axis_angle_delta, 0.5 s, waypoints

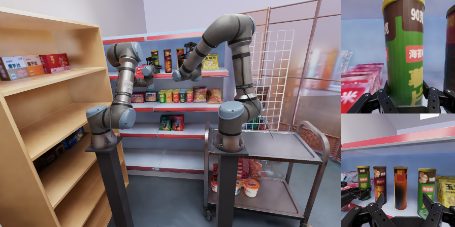R 638 -107 154, 95 31 0, 31 -95 0, 88. L 821 185 62, 100 -5 0, -5 -100 0, 68. Camera -821 -194 237, 92 15 -37, 14 -99 -7

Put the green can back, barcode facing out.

right position: -4.7 3.8 0.7; rotation: 0.00 0.00 1.00 44.1
left position: -11.9 -0.3 0.9; rotation: 0.00 0.05 -1.00 2.5; gripper: 4.3
